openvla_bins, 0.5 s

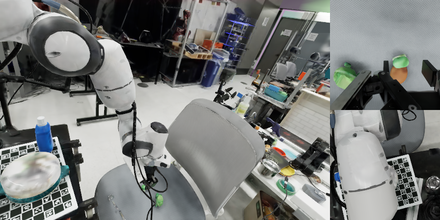R -103 353 778, -24 85 48, -59 -52 62, 54. Camera 657, 22 -85 -49

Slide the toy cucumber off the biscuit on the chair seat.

125 141 135 131 120 125 154
